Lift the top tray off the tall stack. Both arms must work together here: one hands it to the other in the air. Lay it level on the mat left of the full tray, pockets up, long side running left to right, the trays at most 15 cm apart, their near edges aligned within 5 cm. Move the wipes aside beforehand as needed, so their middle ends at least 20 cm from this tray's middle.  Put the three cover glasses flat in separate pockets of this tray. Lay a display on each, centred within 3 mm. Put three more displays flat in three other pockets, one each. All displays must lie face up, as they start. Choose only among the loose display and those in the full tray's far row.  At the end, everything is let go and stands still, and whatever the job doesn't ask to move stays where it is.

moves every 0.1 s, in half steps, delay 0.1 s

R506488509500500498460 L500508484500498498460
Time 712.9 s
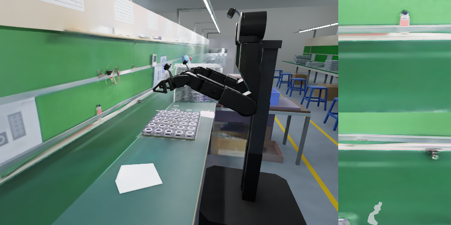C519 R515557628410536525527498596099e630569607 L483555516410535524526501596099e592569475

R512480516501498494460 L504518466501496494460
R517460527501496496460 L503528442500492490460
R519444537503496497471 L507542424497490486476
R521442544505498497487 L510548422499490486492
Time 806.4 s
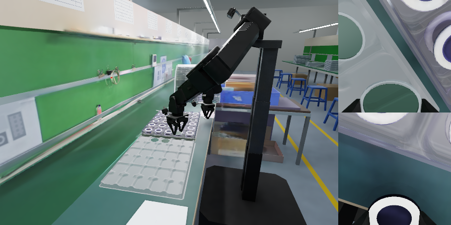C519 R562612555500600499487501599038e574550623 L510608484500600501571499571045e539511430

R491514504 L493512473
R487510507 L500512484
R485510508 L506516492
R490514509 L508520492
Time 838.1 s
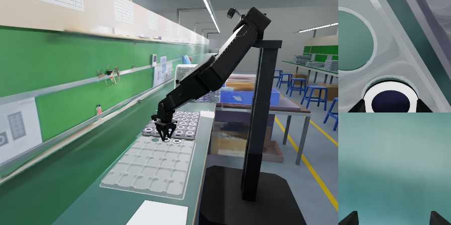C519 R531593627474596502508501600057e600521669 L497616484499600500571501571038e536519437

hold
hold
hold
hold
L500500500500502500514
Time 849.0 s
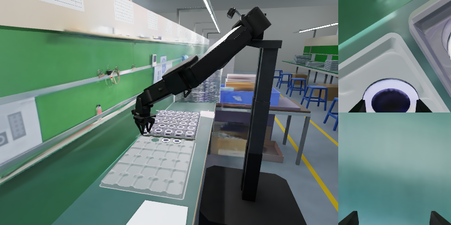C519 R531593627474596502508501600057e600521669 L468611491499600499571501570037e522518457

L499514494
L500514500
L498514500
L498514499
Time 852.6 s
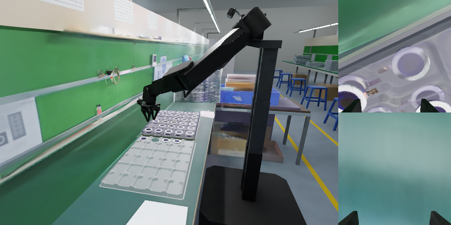C519 R531593627474596502508501600057e600521669 L474605527499600499564501577046e520525472

L507488562
L507488572502498500500
L507488562
L502498541
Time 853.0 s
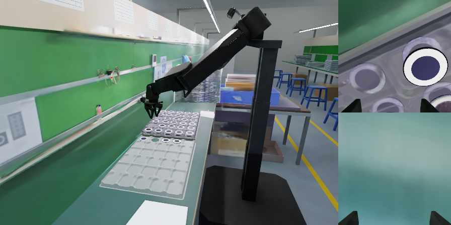C519 R531593627474596502508501600057e600521669 L478604539500600500563500577046e519527479

L496504526499496502500
L495508522499496502500
L500504527e491490525
L499506513e492490516
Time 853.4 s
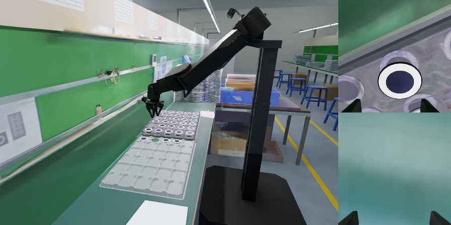C519 R531593627474596502508501600057e600521669 L479606545500600500562500578046e519528484

L491506496
L485502497
L490504500
L494508501
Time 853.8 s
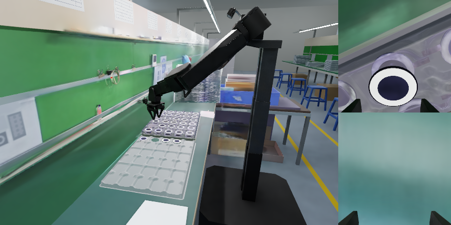C519 R531593627474596502508501600057e600521669 L480609545500600500562500579046e519528486

L496508501
L498508500
L500506500
L500504502
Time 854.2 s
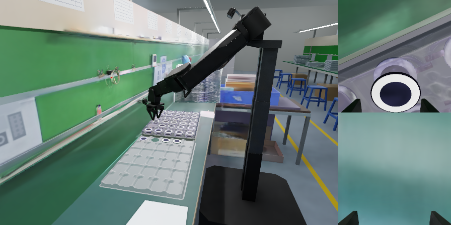C519 R531593627474596502508501600057e600521669 L479610545499600500562501579046e519528487

hold
hold
hold
hold
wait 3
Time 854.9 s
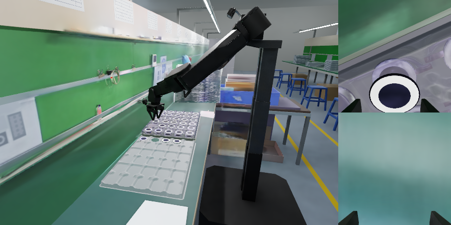C519 R531593627474596502508501600057e600521669 L479610545499600499562501579046e519528487

hold
L502504501
L503508505
L505512503
L506514501
L505512497
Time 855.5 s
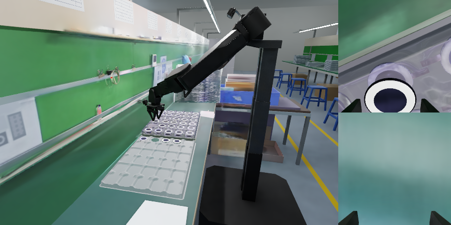C519 R531593627474596502508501600057e600521669 L479611546499600500562501578046e519529488

L505512495
L503508497
L501508498
L500506500
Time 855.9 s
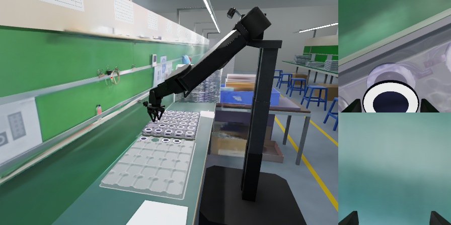C519 R531593627474596502508501600057e600521669 L480613545499600499562501578046e520530488

L502504500
L501504498500498500488
L501504498500498500488
L501504496498498500494
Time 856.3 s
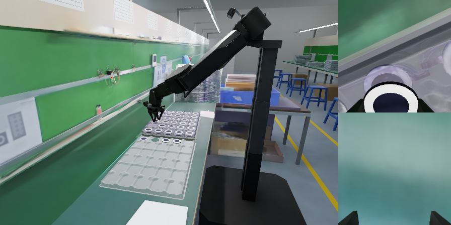C519 R531593627474596502508501600057e600521669 L480613546499600500562501578039e520530489

L501504494
L501504494
L501504494
L501504494500500500506
L501504494
L501504496
L501504498
L501502496
L501504494
L501504496
L501502498
L501502496
L496498499
L488492503
L489480496
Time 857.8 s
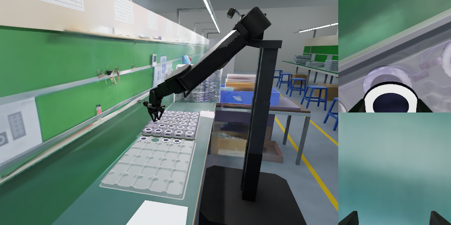C519 R531593627474596502508501600057e600521669 L480614546499600500563501578038e520530489

L488466493
L491460471
L489458447502504501500
L488466449
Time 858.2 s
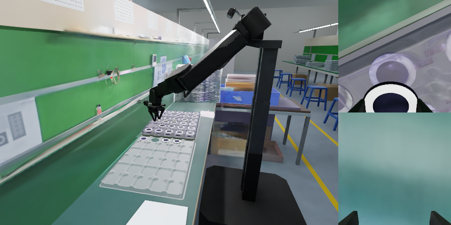C519 R531593627474596502508501600057e600521669 L481611542500600498563501578038e520529485

L488474449
L495478452504504501500
L497480443504506501500
L494488450
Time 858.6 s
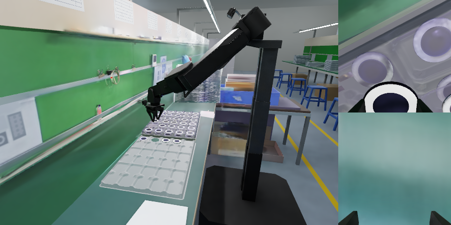C519 R531593627474596502508501600057e600521669 L479608530499600498565502576038e520526474

L501490451502500500500
L505488452506504499500
L504488437504504499500
L497490445
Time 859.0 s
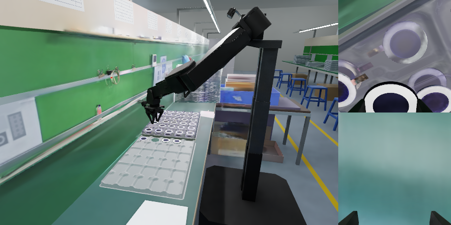C519 R531593627474596502508501600057e600521669 L479607519499600498567502574038e522524465

L497490451502500501500
L501488454506506501500
L503488436
L496490441
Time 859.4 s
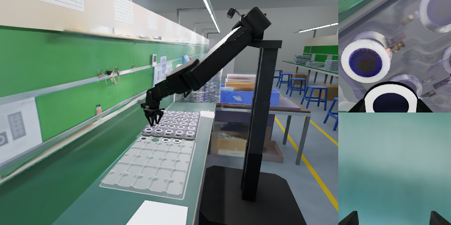C519 R531593627474596502508501600057e600521669 L480607508499600499569501572038e524521456

L498490449500500500500
L501490452504504499500
L501490442504502499500
L497492443
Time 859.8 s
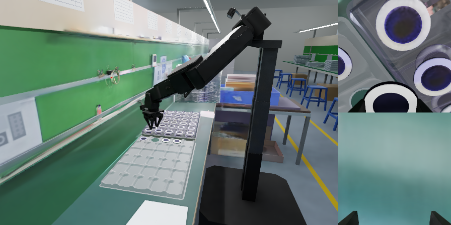C519 R531593627474596502508501600057e600521669 L480606497500600499571501571038e527518449

L497500462500498500500
L500508473
L504512472
L502508475500500500500
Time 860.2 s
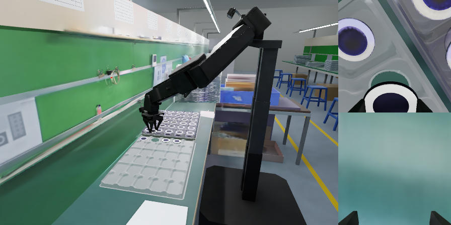C519 R531593627474596502508501600057e600521669 L480608490500600499571501570038e528517445

L500506482
L500508490
L503514495e508514500
L505516497e507514502
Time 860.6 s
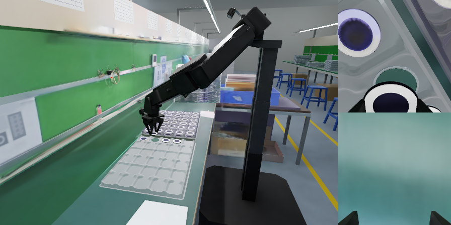C519 R531593627474596502508501600057e600521669 L480610486499600499571501570038e529517445

L503512503
L498508509
L500506508
L499502504
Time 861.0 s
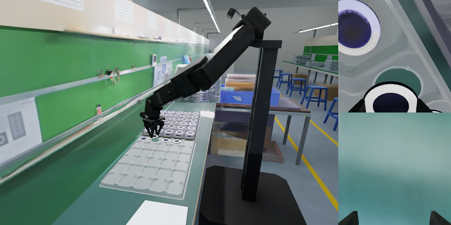C519 R531593627474596502508501600057e600521669 L481613486500600499571501571038e530519445

L499498504
L497498505
L497498505
L498498507
L497498505
L499498502
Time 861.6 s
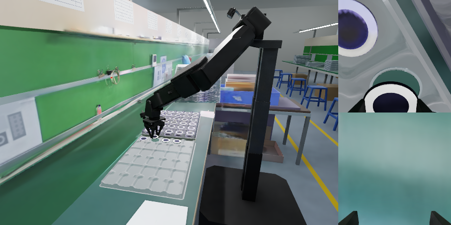C519 R531593627474596502508501600057e600521669 L482613486500600499571501571038e530519445

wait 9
L499500502
L499504504
L501506504
L501508504
L502510501
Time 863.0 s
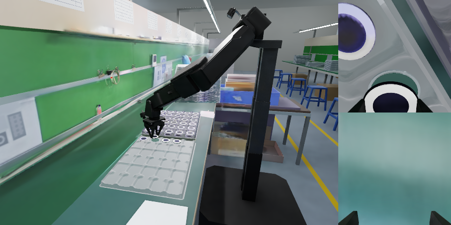C519 R531593627474596502508501600057e600521669 L481613487499600499571501570038e530520445

L504512499
L506512501
L508514500
L510516500
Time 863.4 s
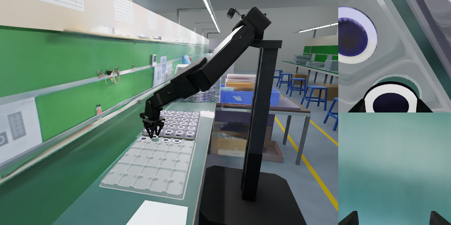C519 R531593627474596502508501600057e600521669 L481614487499600499571501571038e530520446

L510516498
L510514498
L508510498
L508508500
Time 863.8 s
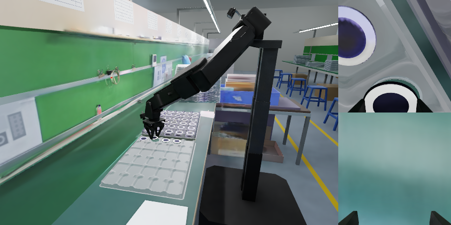C519 R531593627474596502508501600057e600521669 L481615487499600499571501571038e530521446

L508508500
L506508501
L504506499
L501502498
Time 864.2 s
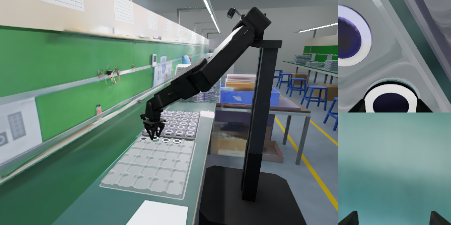C519 R531593627474596502508501600057e600521669 L482616487499600499571501571038e530521447

hold
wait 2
L500500500500500500514
L500500500500500500510
L500500500500500500505
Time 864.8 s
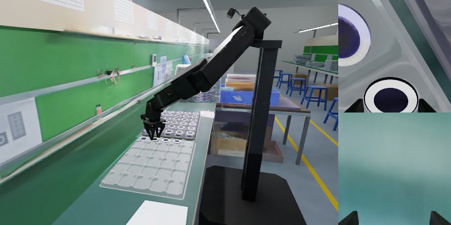C519 R531593627474596502508501600057e600521669 L482616487499600499571501571045e530521447

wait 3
L498494499
L494490499
L494476499
L492464502
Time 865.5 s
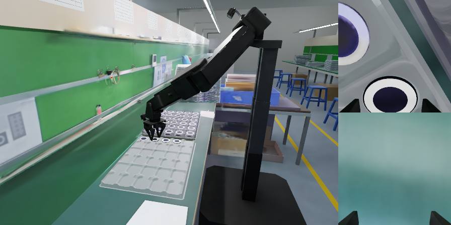C519 R531593627474596502508501600057e600521669 L482616487500600498571501570048e530521447

L482446521
L471432536503504503500
L451436563506510507500
L445450579508512508500
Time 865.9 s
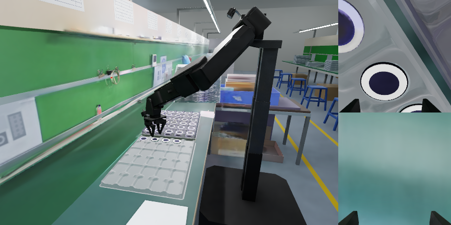C519 R531593627474596502508501600057e600521669 L482610488502600496573501569048e529519446

L453468577505510505500
L456474572503510503500
L452476559501510504500
L452476550501508504500
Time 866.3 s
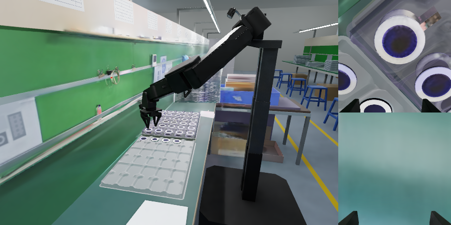C519 R531593627474596502508501600057e600521669 L476606503501600499578499563048e524519454

L465480533
L473492523499502504500
L478502520
L479502524501502504500
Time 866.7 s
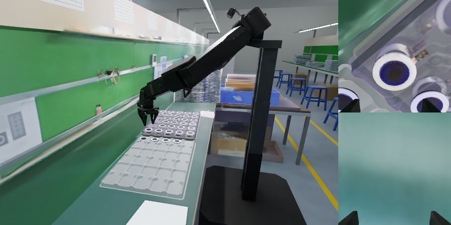C519 R531593627474596502508501600057e600521669 L472606508501600499580500560048e521519461

L482498521
L485498506
L485500499
L490502502
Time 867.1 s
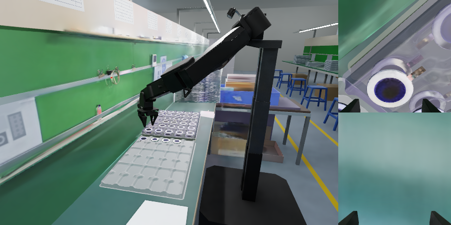C519 R531593627474596502508501600057e600521669 L471608511500600499581500559048e520520464

L495506505
L498506507
L497502503
hold
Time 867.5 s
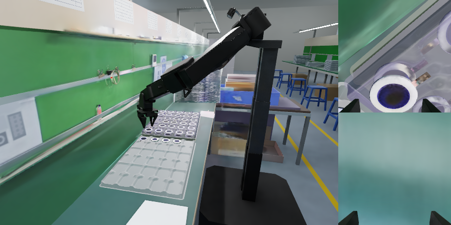C519 R531593627474596502508501600057e600521669 L471609511499600499580501559048e520520465

hold
L499500502
L499500502
hold
L499498502
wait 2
L502502500
L503508497
L507512496
L509516494
L509518496
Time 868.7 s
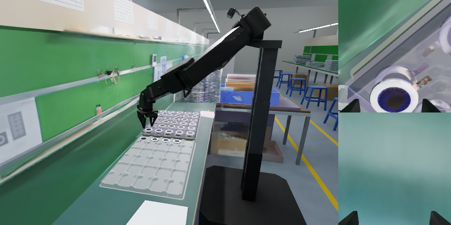C519 R531593627474596502508501600057e600521669 L470610511498600500581502559048e520521466

L507516496
L506512499
L505510497
L505508497
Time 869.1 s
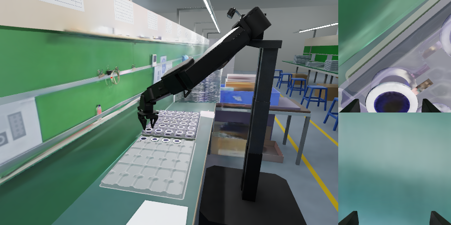C519 R531593627474596502508501600057e600521669 L471612511498600500581502559048e520522466

L505508497
L506506499500500498486
L504506499500500498486
L504504499500500498493
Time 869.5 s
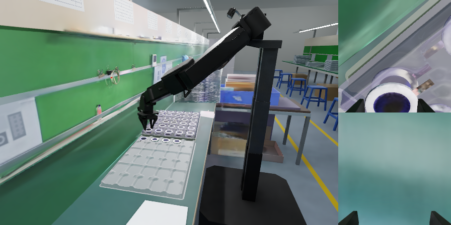C519 R531593627474596502508501600057e600521669 L471613511498600500581501559037e520522466

L503504497
L504504499
L502504500
L504504499
L504502499
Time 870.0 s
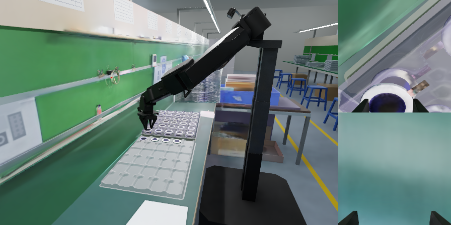C519 R531593627474596502508501600057e600521669 L471613511499600500581501559033e520522467

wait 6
L498494499
L494486499
L492478500500500502513
L488470503502500501513
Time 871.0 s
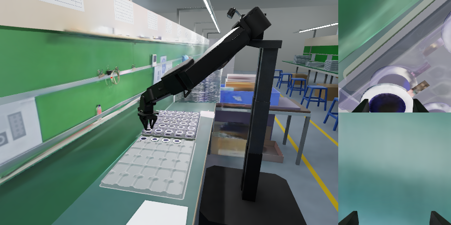C519 R531593627474596502508501600057e600521669 L472613510500600498581501559036e520522466

L483454506505500503507
L476440502
L476454504503500505500
L474468510506500507500
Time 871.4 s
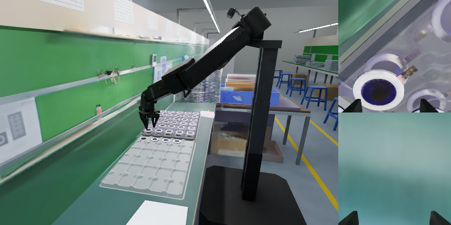C519 R531593627474596502508501600057e600521669 L474610510502600497581500558045e520521464

L480484509504500507500
L483490506503500505500
L486496503
L484498502
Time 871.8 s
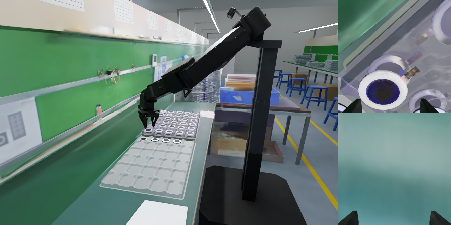C519 R531593627474596502508501600057e600521669 L473610510501600499581500558045e520520464

L488500503
L493502504
L495500503
L494500501
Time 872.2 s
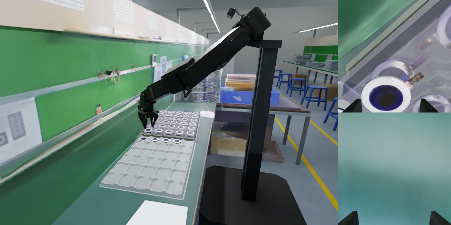C519 R531593627474596502508501600057e600521669 L472611510500600499581500559045e520521465

L492496502
L492494502
L492494502
L493494504
L493494504
L492494502
L492494502
L494494501
L496496501
L499496502
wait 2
L497500497
L496504491
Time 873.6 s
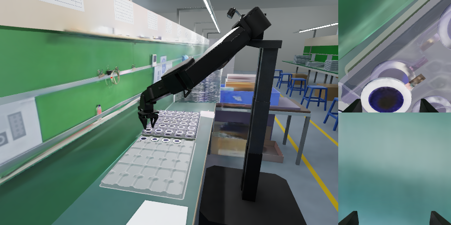C519 R531593627474596502508501600057e600521669 L472611510500600499581501558045e520521465

L496506491
L498508490
L501508496
L504510499
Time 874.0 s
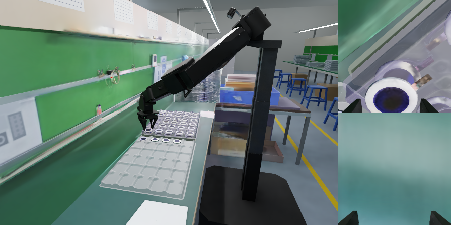C519 R531593627474596502508501600057e600521669 L471612509499600500581501559045e520521465

L502508500
L501508498
L501508496
L502508493
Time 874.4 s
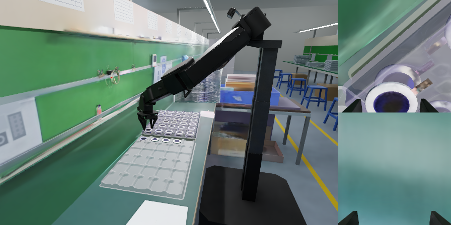C519 R531593627474596502508501600057e600521669 L471612510499600500581501558045e520521466

L503508495
L503510495
L503510495
L503510495
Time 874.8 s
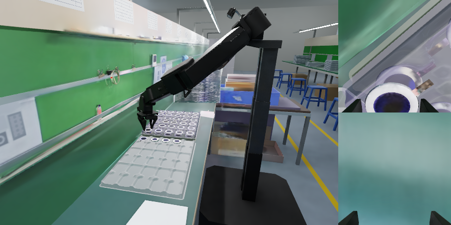C519 R531593627474596502508501600057e600521669 L470613510499600500581501558045e520521466

L504512493
L500500500500500500500
hold
hold
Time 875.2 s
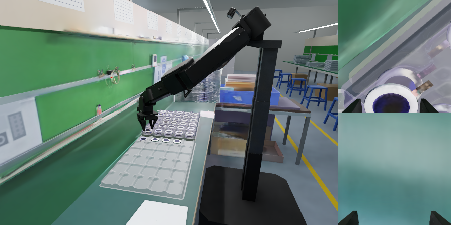C519 R531593627474596502508501600057e600521669 L470613510498600501581501558045e520522467

L502502500
L501502498500500500488
L502504500500500500488
L502502500500500500494
hold
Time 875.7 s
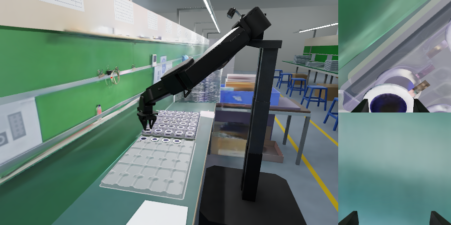C519 R531593627474596502508501600057e600521669 L470613510498600501581501558034e520522467

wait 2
L498494499
L493484498
L493478498500500500512
L490472502502500500512
L485458499502500501507
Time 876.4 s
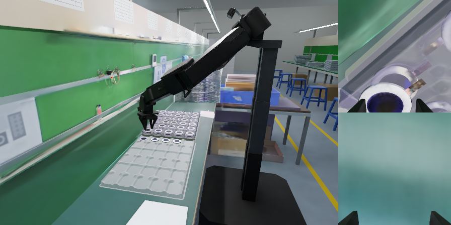C519 R531593627474596502508501600057e600521669 L471612510500600500582500558041e520521466

L481446496
L485462499
L490484502
L499502502
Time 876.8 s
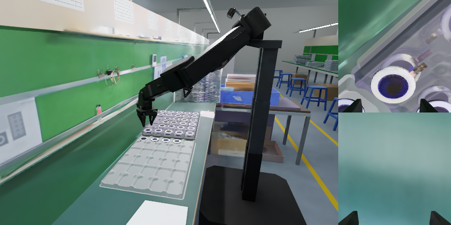C519 R531593627474596502508501600057e600521669 L470607509500600500582501557045e519519464

L500508500
L502512500
L503514495
L505518495
